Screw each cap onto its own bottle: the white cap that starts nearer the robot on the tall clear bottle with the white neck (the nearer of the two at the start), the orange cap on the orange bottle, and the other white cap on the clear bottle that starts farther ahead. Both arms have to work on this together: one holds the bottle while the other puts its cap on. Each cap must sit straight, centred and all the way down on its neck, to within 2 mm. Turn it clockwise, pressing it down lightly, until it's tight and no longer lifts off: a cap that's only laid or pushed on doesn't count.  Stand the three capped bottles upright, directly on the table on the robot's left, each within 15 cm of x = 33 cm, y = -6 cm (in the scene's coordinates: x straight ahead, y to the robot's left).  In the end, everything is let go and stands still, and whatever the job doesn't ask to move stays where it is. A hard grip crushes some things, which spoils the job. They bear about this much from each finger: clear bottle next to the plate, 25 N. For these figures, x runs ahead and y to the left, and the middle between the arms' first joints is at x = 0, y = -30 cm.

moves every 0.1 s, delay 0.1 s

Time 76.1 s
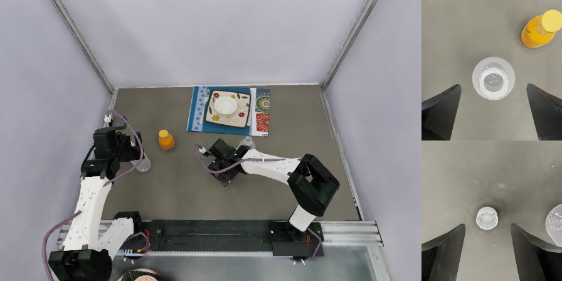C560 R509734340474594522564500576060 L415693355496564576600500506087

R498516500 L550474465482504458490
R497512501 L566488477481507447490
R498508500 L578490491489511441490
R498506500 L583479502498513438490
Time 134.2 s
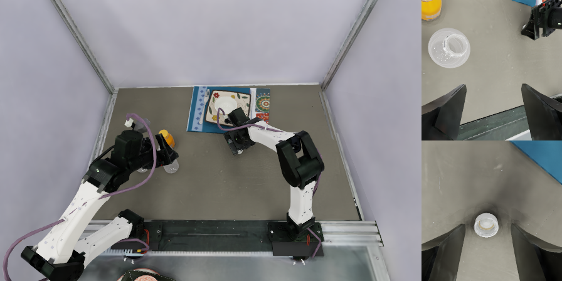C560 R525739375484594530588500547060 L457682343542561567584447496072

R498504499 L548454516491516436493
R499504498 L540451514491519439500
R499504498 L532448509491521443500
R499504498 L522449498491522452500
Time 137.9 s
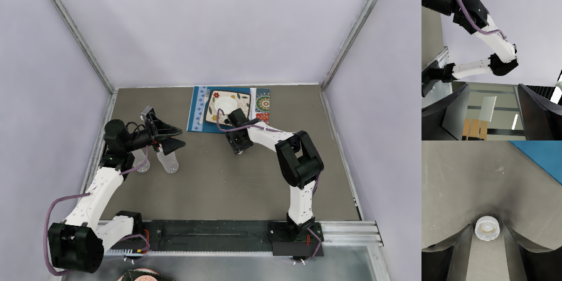C560 R524740375484594531588500547037 L472661348594502535499400509064

R500500499500500500488
R500500500500500500488
R500500500500500500488
R500500500500500500494
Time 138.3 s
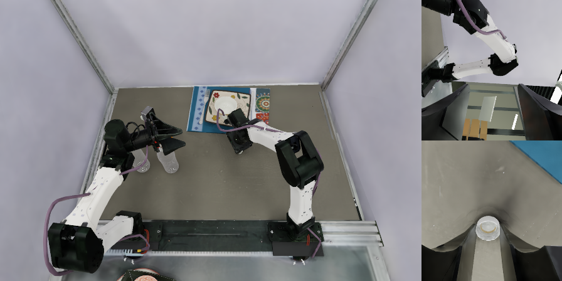C560 R524740375484594531588500547028 L472661348594502535499400509064

R500500500500500500494
R500489500500500500494
R500477500500500500504
R493455499503500507500
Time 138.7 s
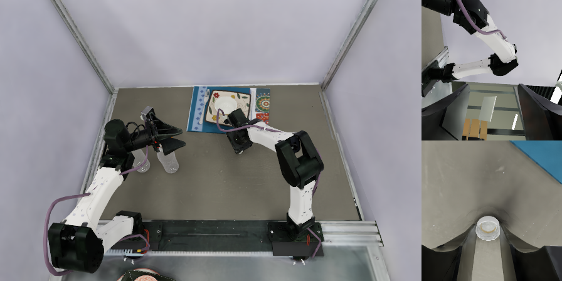C560 R524740375484594531588500547028 L472661348594502535499400509064

R486433499507500513500
R469417497516497528500
R454409495523494540500
R445415486525489547500
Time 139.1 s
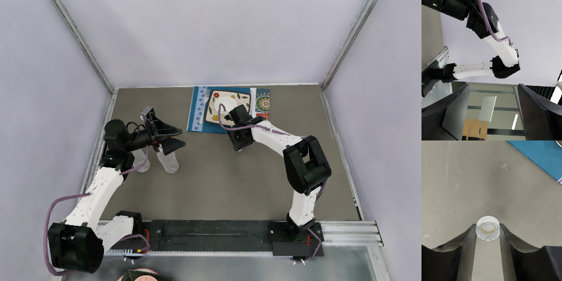C560 R522728374474589537588506547028 L472661348594502535499400509064

R440424481525484550500
R439425480526480549500
R440420480529477549500
R445407479532475547500
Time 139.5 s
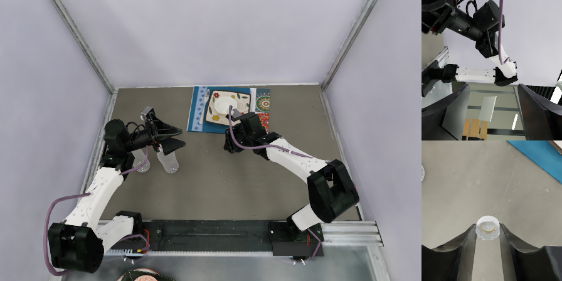C560 R509713366438563548575529559028 L472661348594502535499400509064

R450397477535475547500
R459390473537475545500
R468388467539476543500
R476392462538478539500
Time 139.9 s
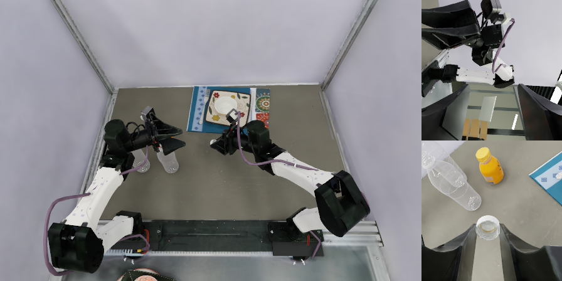C560 R495694361413521544549536580028 L472661348594502535499400509064

R482397457538479536500
R482410459534482531500
R482423462530485526500
R482445473522490519500
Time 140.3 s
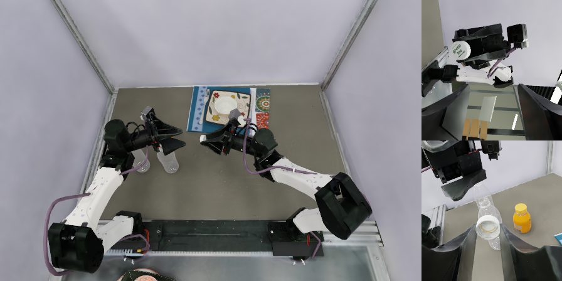C560 R487671352406482528524521595028 L472661348594502535499400509064

R482464484514494512500
R488474494509497508500
R495475499508499506500
R500474502507501506500
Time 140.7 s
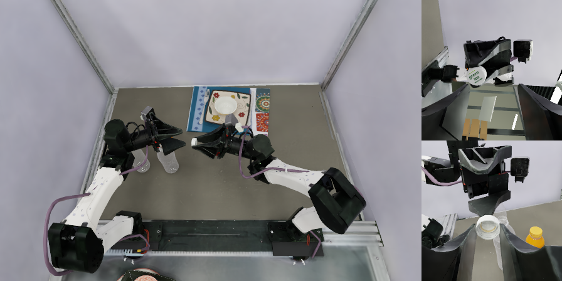C560 R481666346406472517514513598028 L472661348594502535499400509064

R501476502507501506500
R501477502506501505500
R501478502505501505500
R501479503505501504500
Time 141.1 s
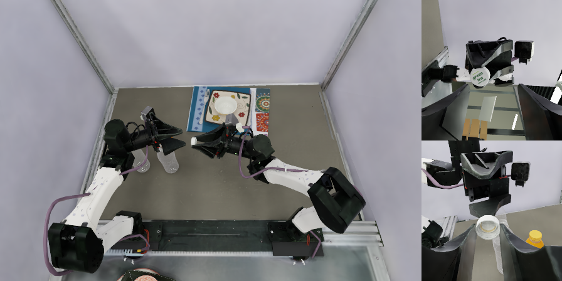C560 R481665345406470517514512598028 L472661348594502535499400509064

R501479503505501504500
R501480503505501504500
R501480503505501504500
R501479503505501504500
R501479503505501504500
R501479503505501504500
R501479503505501504500
R500479503505501504500
R501482502504501504500
R501489501503501502500
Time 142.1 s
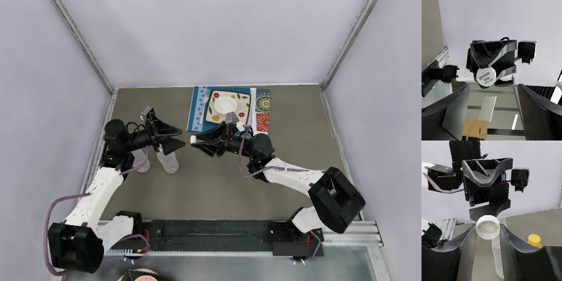C560 R481662346407468516513510599028 L472661348594502535499400509064

R502494501
R501495501
R501495501
R501495501
R502495501
R502495501
R501495501
R501495501
R501495501 L504501500
R501495501 L508501500
R501495501 L514501500
R501496501 L518501500
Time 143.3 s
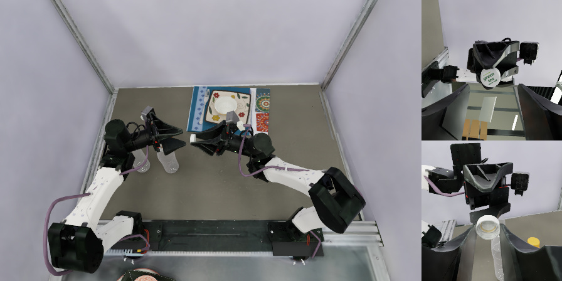C560 R481661346407467516513509599028 L473661348594502535499400509064

R501497501 L519500501
R501498500 L517500503
R501498500 L513499504
R501498500 L509498504
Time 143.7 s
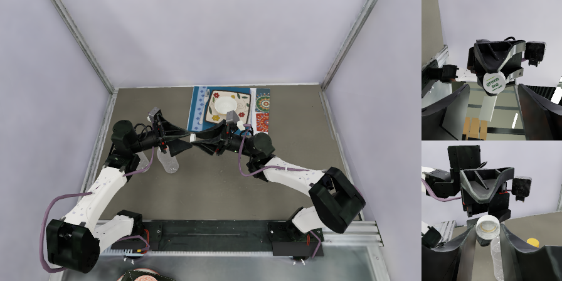C560 R481660346407467516514509599028 L478662347594503534500400510064

R501498500 L505497504
R501498500 L503497503
R501498500 L503496502
R501498500 L503497502
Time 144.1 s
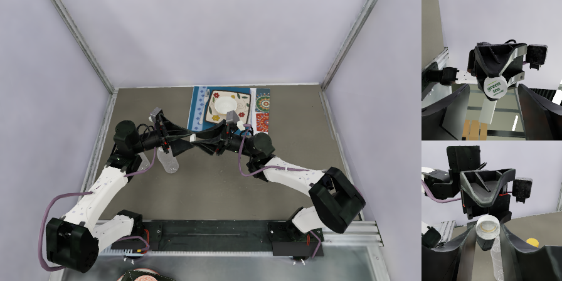C560 R481660346407466516514509599028 L479662348594504535500400510064

R501498500 L502496501
R501499500 L502496501
L502496501
L502496501
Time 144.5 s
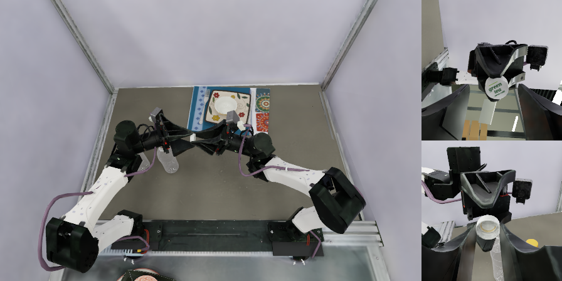C560 R481660346407466516514508599028 L479662348593504535500400510064

L502496501
L502497501
L502497501
L501497501
L501497500
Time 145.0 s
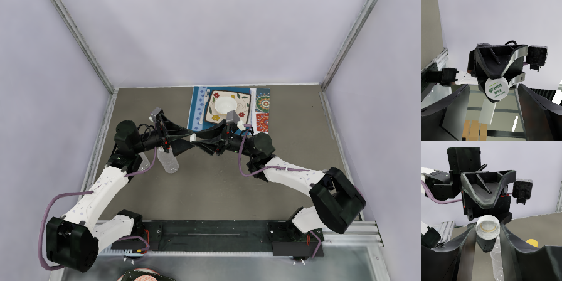C560 R481660346407466516514508599028 L480662348593503535500400510064

L501497500
L501497500
L501497500
L501497500
L500497500
L500498500
L500498501
L500498501
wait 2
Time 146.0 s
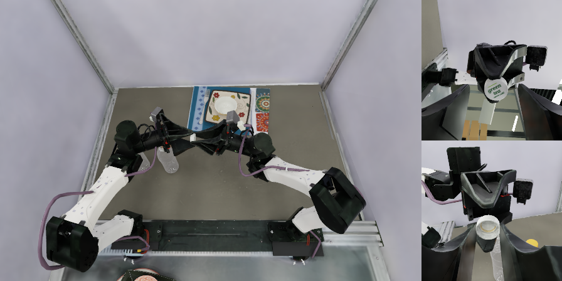C560 R481660346407466516514508599029 L480662348594503535500400509064

L500498500
L500498500
L500498500500500499494
L500498500500500499494
L500498500500500500488
L500499500500501500488
L500500500500501500488
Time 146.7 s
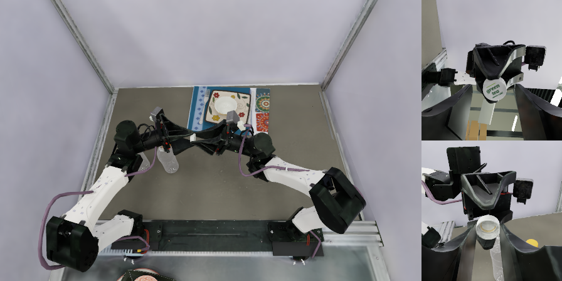C560 R481660346407466516514508599029 L480661348594502535499400509053

L500500500500500500488
L500499500500500500488
L499498499501500500488
L500498499501501500488
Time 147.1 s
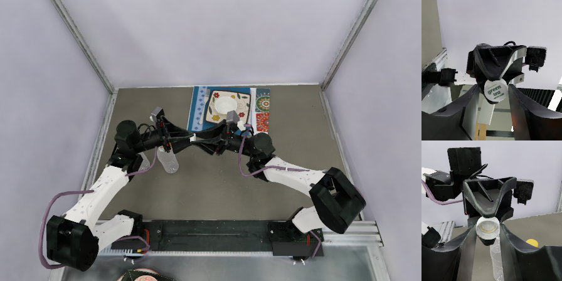C560 R481660346407466516514508599029 L480662348594503535499400510036

L500498499501501500488
L499499499500500500488
L499500499500500500488
L499500499500500500494
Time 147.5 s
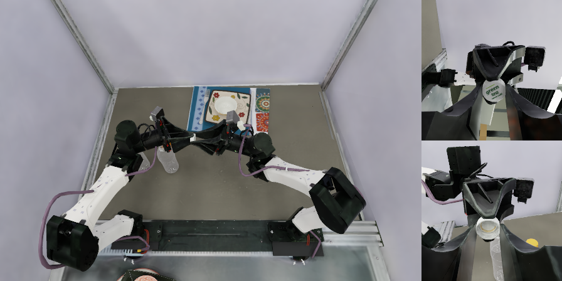C560 R481660346407466516514508599029 L480661348593502536499400509029

L500500499500500500494
R500499500500500501514 L499500499500500500494
R500499500500500501512 L499500499500500500504
R501500500500500501510
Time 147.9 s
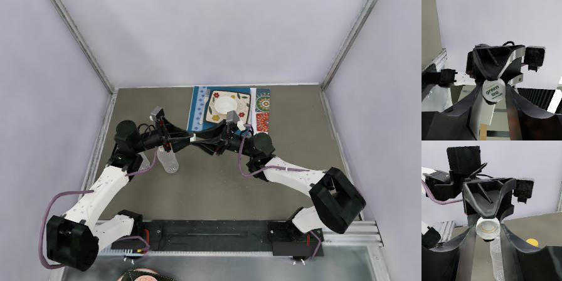C560 R481660346407466516514508599035 L480661348593502536499400509029

R501500500
hold
hold
R510501498 L500501505498496504500
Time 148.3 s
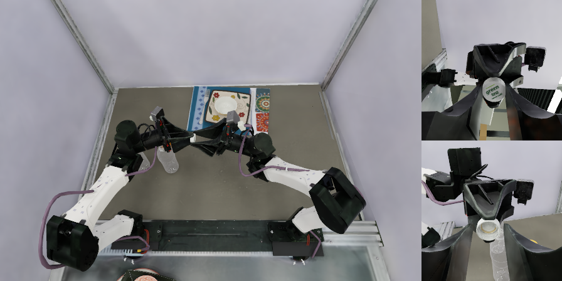C560 R481659346407466516514508599040 L480661348593502536499400509029

R520501497 L501502511496492507500
R525515494498501499540 L499507520494484516500
R526529492496502498540 L497511526493479524500
R501554490494504494535 L487523524491475535500
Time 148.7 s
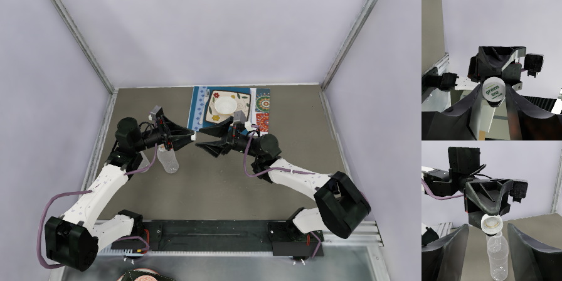C560 R487659346408464519517507598064 L481661351590509542504401513029

R479570491493507491509 L476536520488473545500
R465579494496511488505 L462548510484475554500
R461587497498514485500 L451555501482477560500
R469588502501519481500 L440555491478480564500
